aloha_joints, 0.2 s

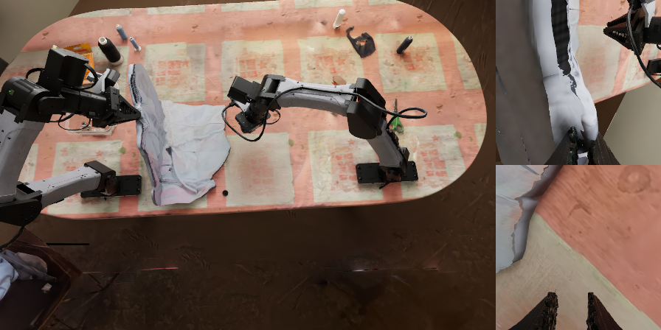R joints 66 129 107 -54 -11 30, 167 1 61, -9 29 -95, 60 -75 -28, 22. L joints -32 59 78 -81 31 -47, 127 285 296, 7 -65 -76, 10 -75 65, 9. Camera -209 4 1010, 25 0 -97, -5 -100 -1
[-0.554, 1.031, 1.365, -1.407, 0.545, -0.820, 0.09, 1.154, 2.257, 1.875, -0.951, -0.199, 0.520, 0.23]

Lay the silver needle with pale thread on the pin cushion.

[-0.554, 1.031, 1.365, -1.407, 0.546, -0.820, 0.00, 1.138, 2.254, 1.903, -1.073, -0.112, 0.278, 0.24]
